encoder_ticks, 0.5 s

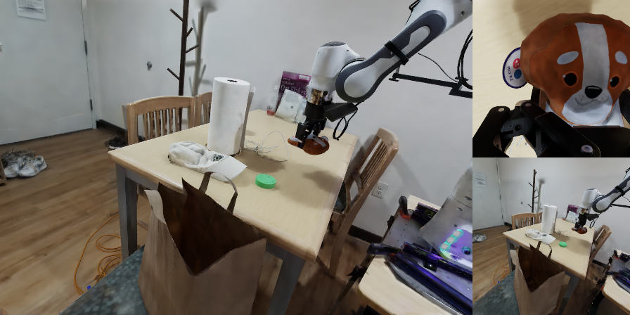R joints -1 1 6 -141 -20 143 27, 485 11 121, 6 -21 -98, 10 97 -20, 78. Camera 131 839 395, 58 -71 -40, -72 -68 16
2040,2063,2115,439,1820,3680,2358,78

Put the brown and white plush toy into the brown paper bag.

2094,1954,2164,430,1900,3610,2389,38
